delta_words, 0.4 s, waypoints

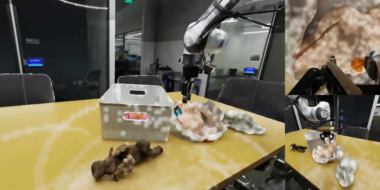R 230 200 703, 0 100 0, -53 0 -85, 55. Camera 334, 1 26 97, 100 -6 0

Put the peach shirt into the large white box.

R left 2 down 23 away 3 tipaway 0 open 1
